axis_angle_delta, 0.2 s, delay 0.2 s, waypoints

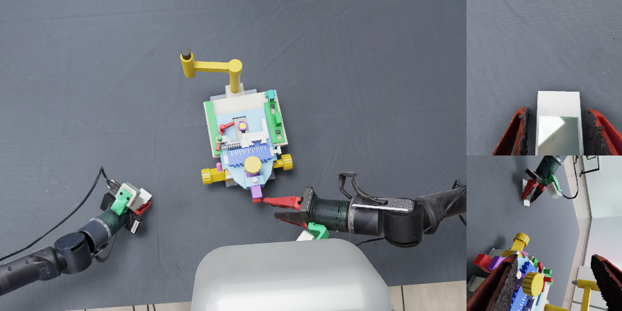R 270 -50 243, 25 86 -44, 37 34 87, 55. L 353 266 12, 54 -47 -70, -66 -75 -1, 46. Camera 169 47 1035, 26 -3 -97, -10 -99 0

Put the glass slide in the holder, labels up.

right position: 0.0 0.0 0.1; rotation: -0.67 0.51 -0.55 0.2; gripper: 5.6
left position: -0.1 0.0 -0.2; rotation: 0.08 0.89 0.44 0.8; gripper: 0.0
